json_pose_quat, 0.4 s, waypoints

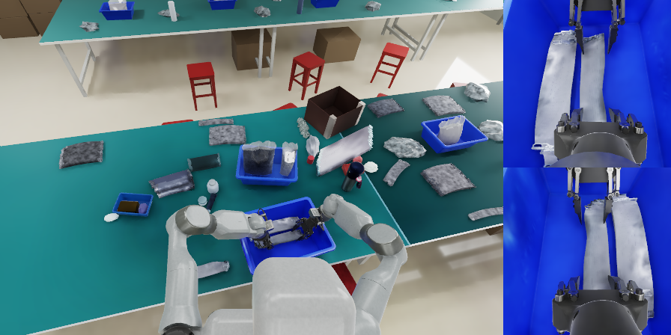R 541 -209 33, -10 46 -88, 95 30 5, 56. L 501 -80 35, 16 -36 -92, -95 -30 -5, 52. Camera -62 53 1345, 63 -2 -78, 0 -100 2
{"right": {"position": [0.541, -0.209, 0.033], "rotation": [0.182, -0.567, -0.786, -0.163], "gripper": 0.056}, "left": {"position": [0.501, -0.080, 0.035], "rotation": [0.098, 0.788, -0.582, 0.175], "gripper": 0.052}}

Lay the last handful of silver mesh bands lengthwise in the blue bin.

{"right": {"position": [0.541, -0.210, 0.122], "rotation": [0.181, -0.568, -0.786, -0.166], "gripper": 0.057}, "left": {"position": [0.502, -0.082, 0.123], "rotation": [0.098, 0.787, -0.582, 0.178]}}
